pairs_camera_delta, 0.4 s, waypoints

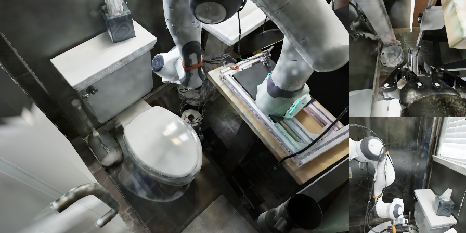R 113 -173 1163, 53 10 84, 57 69 -44, 54. Camera 1161, 0 -53 -85

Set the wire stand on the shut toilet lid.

position x=+2 y=-4 z=+9 rotation rx=+0.5 ry=-0.1 rz=+0.0 grip=-1
